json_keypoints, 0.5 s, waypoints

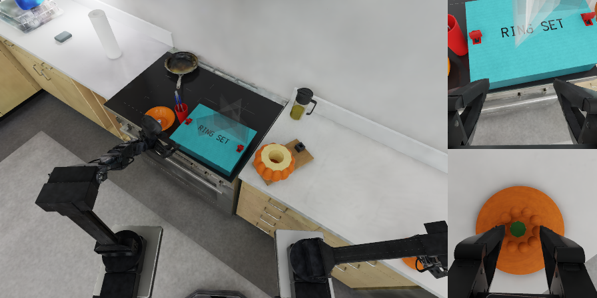R 70 -815 47, 22 -52 -83, -92 -38 -1, 41. L 427 209 250, 61 -52 -60, -65 -76 0, 78. Camera -99 -23 1082, 51 2 -86, 5 -100 1
{"right": {"points": [43.1, -752.4, 146.1, 97.5, -803.2, 47.3, 41.6, -826.2, 46.8]}, "left": {"points": [353.9, 271.4, 322.5, 394.8, 171.8, 250.5, 458.3, 246.1, 250.1]}}

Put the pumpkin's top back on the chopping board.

{"right": {"points": [45.9, -755.2, 147.9, 100.1, -806.3, 49.3, 45.2, -829.5, 49.2]}, "left": {"points": [354.0, 271.7, 322.5, 394.9, 171.9, 250.5, 458.5, 246.5, 250.2]}}
